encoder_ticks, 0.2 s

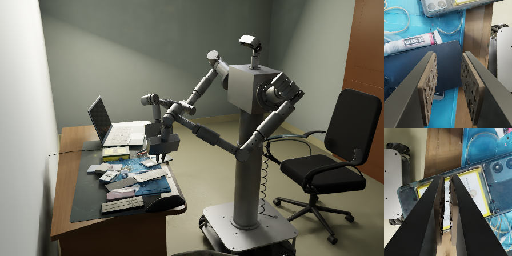R joints 147 -108 -84 -65 27 102 -58, 497 -18 60, 1 36 -93, 100 0 1, 3. L joints 39 99 -82 -76 -48 94 44, 545 133 91, 2 -50 -87, -100 -5 0, 20. Camera 938 1678 837, -32 -88 -34, -94 34 0
3718,822,1098,1304,2358,3208,1386,3,2491,3174,1111,1183,1506,3120,2547,20

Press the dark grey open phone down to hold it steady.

3649,827,1088,1218,2363,3234,1389,2,2442,3227,1142,1243,1537,3077,2517,20
